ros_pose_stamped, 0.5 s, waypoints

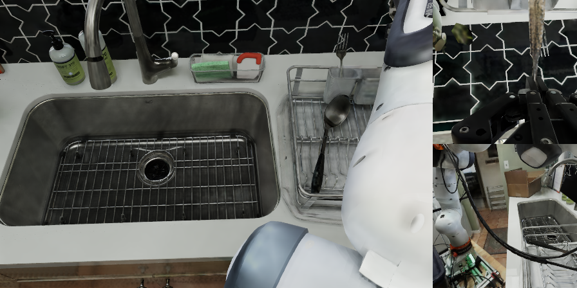R 253 -705 298, 58 -49 -65, 70 71 10, 5. Camera 138 -32 778, 37 -38 -85, -74 -67 -2
pose: {position: {x: 0.2535, y: -0.7049, z: 0.2982}, orientation: {x: 0.365, y: 0.832, z: -0.117, w: 0.402}}
gripper: {position: 0.0050}

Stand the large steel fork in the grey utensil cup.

pose: {position: {x: 0.2775, y: -0.7970, z: 0.2693}, orientation: {x: 0.348, y: 0.790, z: -0.164, w: 0.478}}
gripper: {position: 0.0000}
